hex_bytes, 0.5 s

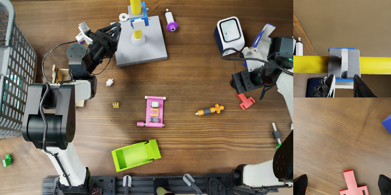R 335 805 306, -13 95 27, 94 4 33, 84. L -101 723 462, 56 0 83, 0 -100 1, 21. Camera 903, 0 96 29, 100 0 0

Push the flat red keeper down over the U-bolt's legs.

61483F80B84564064B2F8800800800800800800CB0
